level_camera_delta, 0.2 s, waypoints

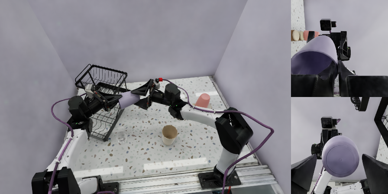R -72 570 464, -94 -1 34, -1 100 1, 87. L -142 535 440, 71 0 71, 0 -100 0, 5. Camera 873, -2 78 63, 100 3 0

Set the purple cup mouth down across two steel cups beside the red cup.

R501501500499500500501 L500500500500500500495
